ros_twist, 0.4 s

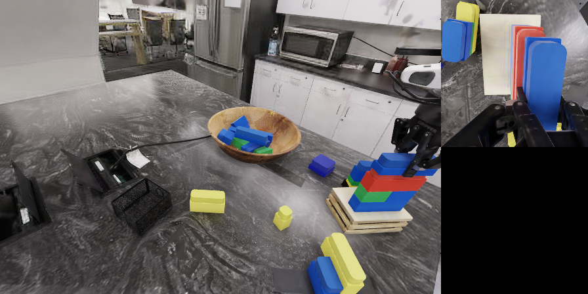R 237 52 208, 1 3 -100, -61 79 2, 32. Camera 386 580 496, 43 -69 -58, -83 -56 5

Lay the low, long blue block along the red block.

twist: {linear: {x: 0.001, y: 0.000, z: 0.000}, angular: {x: 0.00, y: 0.00, z: 0.00}}
gripper: {position: 0.000}
